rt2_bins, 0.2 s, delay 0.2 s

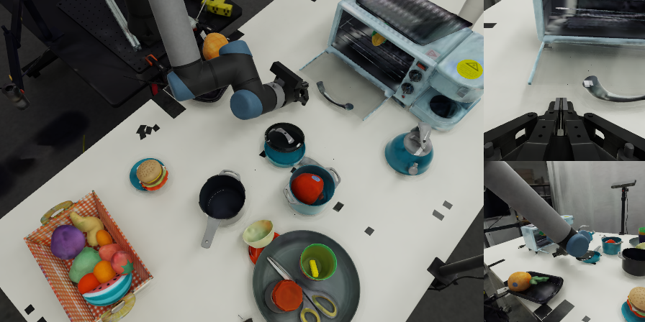R 568 119 27, 6 86 -50, 100 -6 1, 1. Camera 928 -550 971, -31 34 -89, 74 67 0

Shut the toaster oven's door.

0 128 132 153 128 128 128 255
